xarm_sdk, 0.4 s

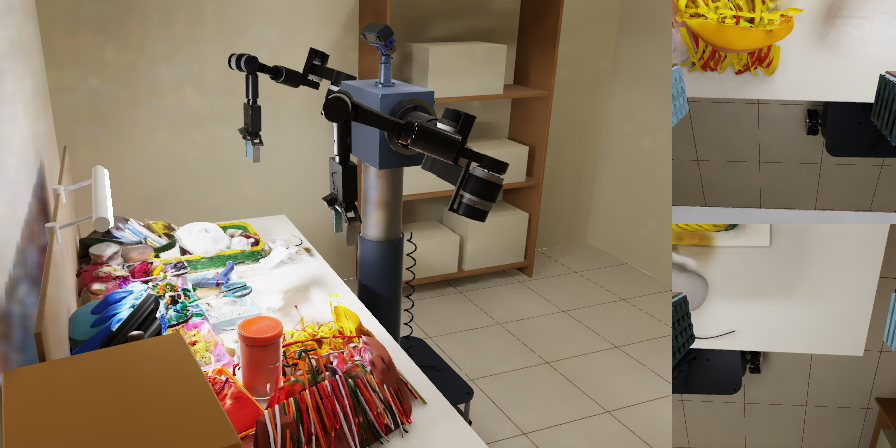R 379 -424 285, 4 1 -100, 4 -100 0, 84. L 359 430 278, -3 0 -100, -3 -100 0, 84. Base. Camera 930 1831 872, -34 -87 -34, -93 36 0
right.set_servo_cartesian([379.2, -423.7, 285.1, -179.8, -2.0, 2.1])
right.set_gripper_position(850)
left.set_servo_cartesian([358.9, 429.5, 278.5, 179.9, 1.6, -1.7])
left.set_gripper_position(850)
base.move(0.0, 0.0, 0.0)

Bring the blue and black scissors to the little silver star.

right.set_servo_cartesian([379.2, -423.8, 285.1, -179.7, -2.0, 2.0])
base.move(18.6, -8.0, 0.0)
